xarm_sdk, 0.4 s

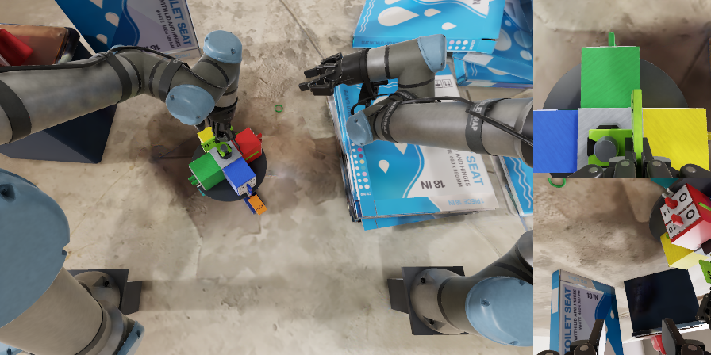R 573 -113 334, 21 79 -57, -93 35 14, 50. L 445 140 235, -14 21 -97, 82 58 0, 6. Camera 75 7 945, 33 -1 -94, -1 -100 1
right.set_servo_cartesian([572.7, -112.9, 333.5, 166.2, 54.0, -121.9])
right.set_gripper_position(486)
left.set_servo_cartesian([445.4, 140.2, 234.7, 179.9, -14.6, 125.2])
left.set_gripper_position(63)

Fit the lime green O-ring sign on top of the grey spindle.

right.set_servo_cartesian([572.7, -112.8, 333.7, 166.2, 54.0, -121.9])
right.set_gripper_position(481)
left.set_servo_cartesian([444.1, 138.9, 235.5, 179.9, -14.6, 125.2])
left.set_gripper_position(22)
